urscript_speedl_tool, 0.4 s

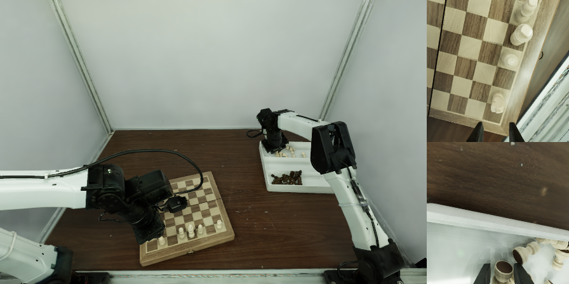R 288 633 711, 29 90 31, 91 -37 21, 24. L -160 551 285, 19 97 14, 51 3 -86, 25. Camera 656, 0 63 78, 100 1 0

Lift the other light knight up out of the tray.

speedl(in_tool([0.001, -0.001, -0.003, 0.00, 0.00, 0.00]), a=5) # right
rq_move(236) # right
speedl(in_tool([0.000, 0.000, 0.000, 0.00, 0.00, 0.00]), a=5) # left
rq_move(189) # left
